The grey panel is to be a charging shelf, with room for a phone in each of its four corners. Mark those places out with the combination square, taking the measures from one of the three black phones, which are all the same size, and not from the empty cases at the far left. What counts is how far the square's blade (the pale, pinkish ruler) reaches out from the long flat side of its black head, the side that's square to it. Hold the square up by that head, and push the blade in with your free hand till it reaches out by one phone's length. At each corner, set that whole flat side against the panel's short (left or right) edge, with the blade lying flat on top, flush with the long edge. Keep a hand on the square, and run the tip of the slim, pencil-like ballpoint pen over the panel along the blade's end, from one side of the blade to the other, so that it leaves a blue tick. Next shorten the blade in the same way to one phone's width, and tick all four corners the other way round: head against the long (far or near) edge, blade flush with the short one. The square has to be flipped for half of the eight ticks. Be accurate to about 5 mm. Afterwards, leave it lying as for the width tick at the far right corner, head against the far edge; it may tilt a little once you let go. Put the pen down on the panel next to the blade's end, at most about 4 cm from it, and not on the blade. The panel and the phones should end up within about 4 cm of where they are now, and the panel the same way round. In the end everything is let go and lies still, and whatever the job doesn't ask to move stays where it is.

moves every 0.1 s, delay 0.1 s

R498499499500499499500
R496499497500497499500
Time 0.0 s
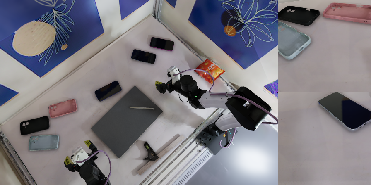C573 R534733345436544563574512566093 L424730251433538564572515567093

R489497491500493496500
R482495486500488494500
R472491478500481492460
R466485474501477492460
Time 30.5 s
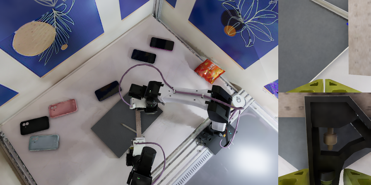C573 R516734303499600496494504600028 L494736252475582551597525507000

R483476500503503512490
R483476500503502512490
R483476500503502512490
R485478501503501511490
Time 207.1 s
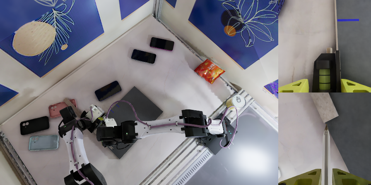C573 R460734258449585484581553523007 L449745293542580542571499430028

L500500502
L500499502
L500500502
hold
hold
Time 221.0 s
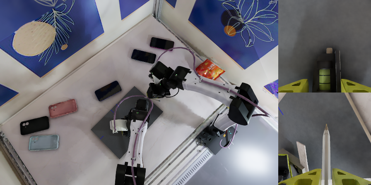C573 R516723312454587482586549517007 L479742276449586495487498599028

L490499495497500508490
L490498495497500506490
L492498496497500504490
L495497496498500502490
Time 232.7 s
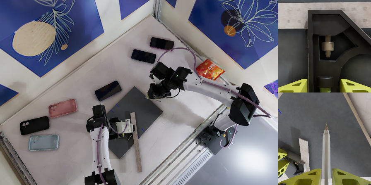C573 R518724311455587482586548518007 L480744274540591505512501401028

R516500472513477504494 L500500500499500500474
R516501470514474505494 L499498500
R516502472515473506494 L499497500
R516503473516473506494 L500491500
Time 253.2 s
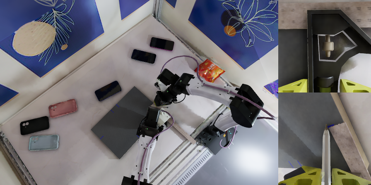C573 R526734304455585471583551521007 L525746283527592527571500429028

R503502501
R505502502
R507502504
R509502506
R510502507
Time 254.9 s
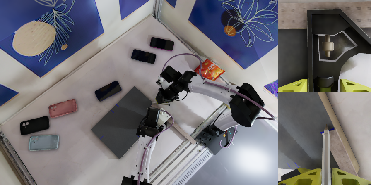C573 R528735308453584472582553523007 L525746283527592527571500429028

R505497500
R504494499
R502486501
R500479503
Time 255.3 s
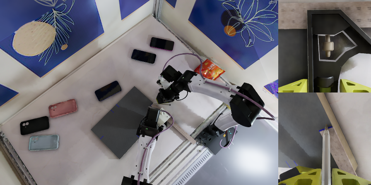C573 R529734308455584471582552522007 L525746283527592527571500429028

R495472506 L500499499
R491468510 L500498499
R490471510503501503494 L500491499
R491478509503501503494 L501485499
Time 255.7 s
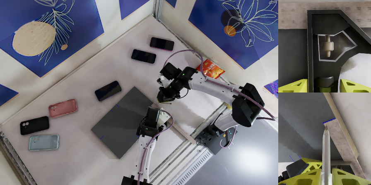C573 R529728308457585470584550521007 L525746283527592527571500429028

R494486506503500502494 L501485499
R493488506503500503494 L504482500
R492489507504500504494 L507479503504502499490
R491490507504500504494 L508478505505502499490
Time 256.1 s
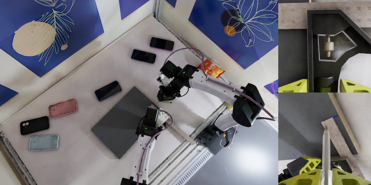C573 R529726308458585469585549520007 L523745281525594523572498431028

R491490508504500504494 L511476507506503498490
R491490508504500505494 L513474509507503497490
R492492507504500504494 L515474511508504497490
R494495505503500503494 L516472513509504496490
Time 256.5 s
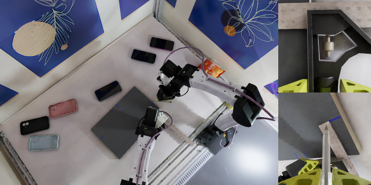C573 R528725309458585470584549521007 L521744279522595520574497432028

R495496504503500503494 L518470514510505495490
R495496504502500503494 L519471516511505495490
R496497503 L519472517512505495490
R496497502 L520473519512505495490
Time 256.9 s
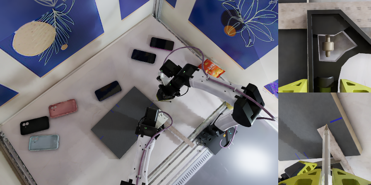C573 R528725309457585470584550521007 L521743277521596517574496433028

R497497502 L520474519513505494490
R498498501 L520474519513505494490
R499498500 L521474520513505494490
R499498500 L520476519513505494490
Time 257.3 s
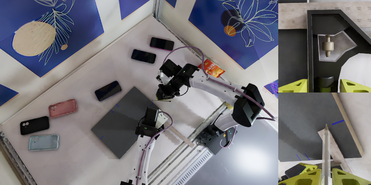C573 R527724310456585471584551522007 L521742277521596518574496433028

L518481519511504495490
L516488515509504495490
L513494511506504496490
L508498507504503498490
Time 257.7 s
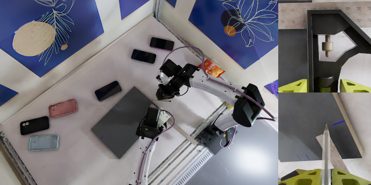C573 R527724310456585471583551522007 L524737281524594525573499432028

L503499504
L501500502
hold
hold
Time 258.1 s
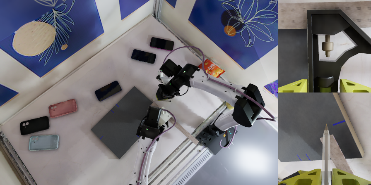C573 R527724310456585471583551522007 L525736282526593527572500430028

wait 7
L496497499500499499490
L494493498500498498490
R499500500502500500494 L485481497502497494490
R499500500503500500494 L478469496503495491490
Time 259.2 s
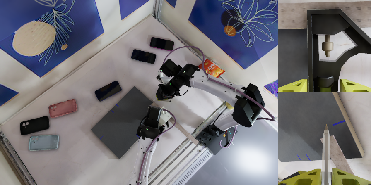C573 R527724310456585471583551522007 L525735282527592527571500430028

R499501500503500500494 L478472495502495492490
R498503501506500500494 L474473493501495491490
R497505501509500500494 L474478488499495490490
R496507501511500500494 L472477485499495488490
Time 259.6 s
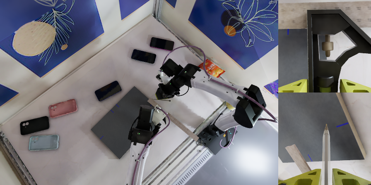C573 R526722310453584474582553524007 L520723284533587536574499433028

R500510501509501499494 L478485484497496491490
R499512502511501498494 L480483485498497490490
R497514503513501498494 L481481485498497488490
R493513502516501499494 L477476485499496485490
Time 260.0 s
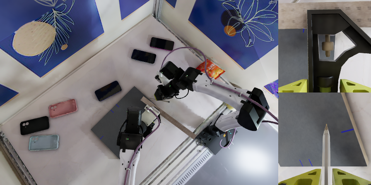C573 R524722310451585481579553531007 L513714283539582541577495437028

R495511504513502499494 L479481487499496488490
R493511506515502500494 L481479488500496486490
R490512507518502500494 L483478487500497484490
R489513505519502501494 L481476487500496482490
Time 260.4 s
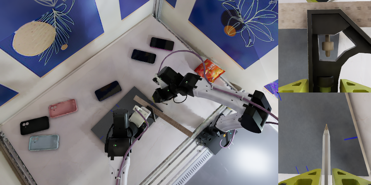C573 R522723309450586490578550539007 L505705283545576547579490440028

R484512504521502502494 L477470488502494480490
R480510507523502503494 L478467489503494478490
R481508508521503502494 L485473490502496480490
R476508507524503503494 L486472492503495477490
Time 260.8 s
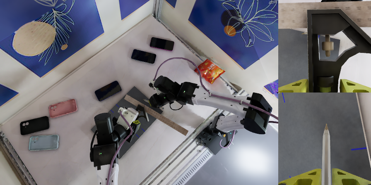C573 R516725306448585502574544550007 L496695281552566555581482444028

R472511506526503504494 L485469494504494474490
R465515501528502504494 L482466496506493472490
R460517501529502503494 L481465498508493471490
R470517506523504502494 L489475499506496477490
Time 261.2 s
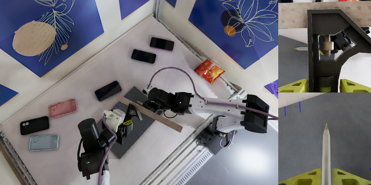C573 R507725303442580517569536563007 L490686280559551563581469450028

R470515506522504502494 L493479500506497478490
R466511505523503504494 L493480501506497478490
R464511503523502503494 L491481500506496479490
R459509497523500504494 L488479501506496479490
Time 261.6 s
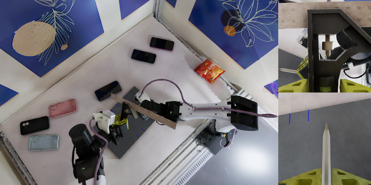C573 R498730300441575529567525569007 L487680281563536569577457452028

R455503498523501506494 L489478502508496480490
R454502497523501506494 L489479502508496480490
R455504495522501505494 L489480503508495479490
R457506494521500505494 L488478504509494479490
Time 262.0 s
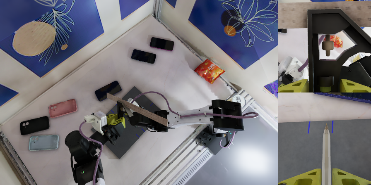C573 R485732295437568538563515576007 L484676282564521574570446454028

R465505497518501504494 L489479503509494482490
R469506497516502504494 L488479504510492481490
R470507497515502503494 L487478504512491479490
R474512497513502503494 L486482506512489477490
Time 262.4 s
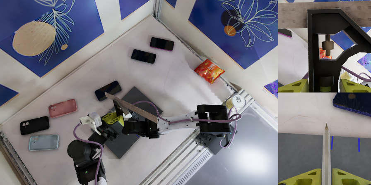C573 R474733291433561543559508580007 L484672282564505577561436453028

R480519498512502502494 L485486509511488476490
R490526502510503501494 L484492512510487477490
R494530505508504501494 L485497513508487477490
R496528505506504501494 L487499512507488480490
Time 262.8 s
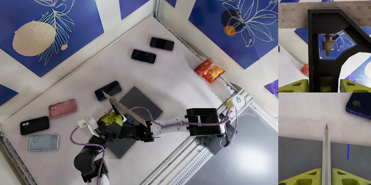C573 R468737288432557545557503582007 L483668283559487579551430450028

R498525505506504501494 L486499510506488482490
R499521505505504501494 L484500509505488486490
R501518505505504501494 L484503508503489488490
R502516505505504501494 L484506508502490490490
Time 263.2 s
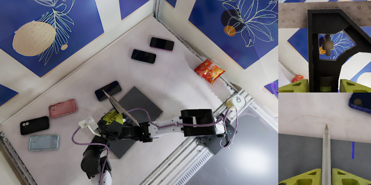C573 R466741289431556546557503582007 L483666284555476580545427448028

R503516505505504500494 L484509508500491492490
R504517505505504499527 L485511508499491492490
R505518505505504498527 L485512508499492493490
R505518505505504498519 L486510508499492494490
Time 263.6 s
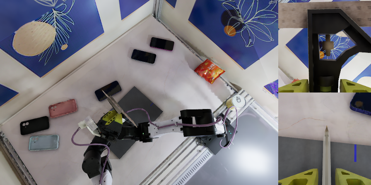C573 R466741288430555546557504582023 L482666284552474581544427448028

R505518505505504498500 L489505506500494496490
R506516504505504498500 L492498502501495498490
R505509503504503499500 L496495500502497499490
R504502502 L498497499
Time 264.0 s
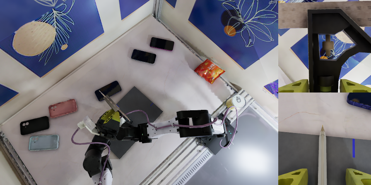C573 R466745289432555549559500581033 L480669286546473584543423452028

R502500502 L500498499
R502496501
R502493500
R501484500499499500500
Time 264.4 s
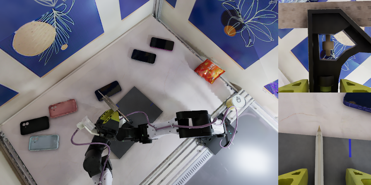C573 R467745290433553552560499580033 L479669286545472585543424452028

R501476501
R501469504496496502500
R501462508494494505500
R500457511489490510500
R500456517486487513500
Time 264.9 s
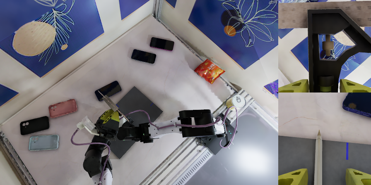C573 R468741291431553549559501581033 L479669286545472585543424452028

R498454517483484516500
R495448512482481520500
R494441504481479522500
R495437499481477524500
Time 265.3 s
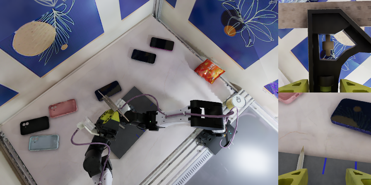C573 R471734300423552537552517584033 L479669286545472585543424452028

R497434495481477524500
R500433493481477524500
R504432489480477525533
R507432486480476525533
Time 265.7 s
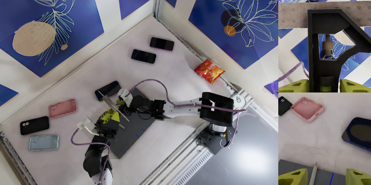C573 R471723304411542518535538585040 L479669286545472585543424452028

R511431483480476525518
R513429481480476525500
R517426478480476525500
R520424476481476525500
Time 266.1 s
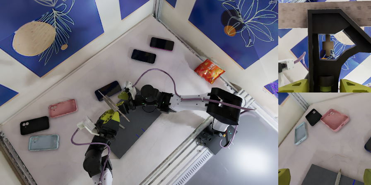C573 R474712305404527499515558580066 L479669286546472584543424451028

R524424474482476524500
R527425473483477523500
R523437476487481519500
R524439476488481518500
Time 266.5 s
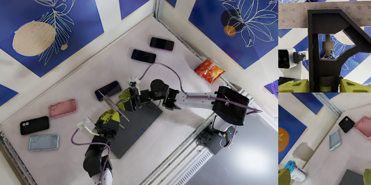C573 R478698301402507482492571570066 L479669286546472584543424451028

R526441476489482517500
R524448479491484514500
R525448480492485514500
R524451481494486513500
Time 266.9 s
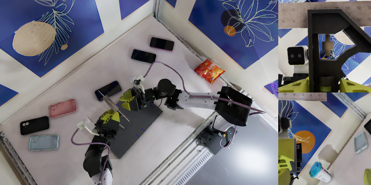C573 R482688297404492472476577559066 L479669286546472584543424451028

R523457483495488511500
R520461483496489510500
R518464483497490509500
R516468483498491507500
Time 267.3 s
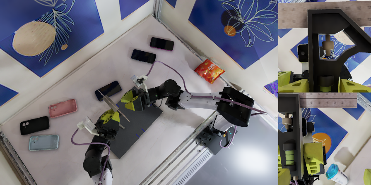C573 R485681294407482467467578553066 L479669286546472584543424451028

R513473483499492506500
R510476483500493505500
R507479482500493504500
R506480481500493504500
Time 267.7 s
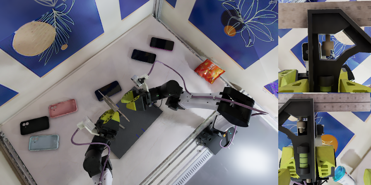C573 R485678293408479466463578550066 L479669286546472584543424452028

R505481484501494504500
R504481487501495504500
R504482490501496503500
R505482492501496503500
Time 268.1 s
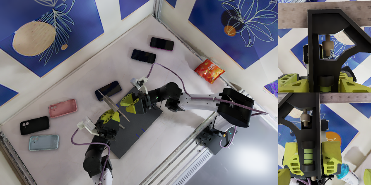C573 R485677290410478463461578549066 L479669286546472584543424452028

R505482494501497503500
R505482495501497503500
R505482494501497503500
R505482495501497503500
R505482495501497503500
R504484495501497503500
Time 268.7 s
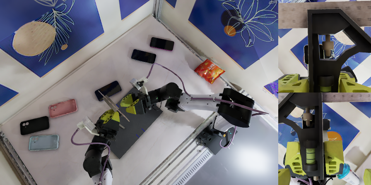C573 R485676289410477463460578549066 L479669286546472584543424452028

R503490496500497502500
R501498497
R500502498
R500502498
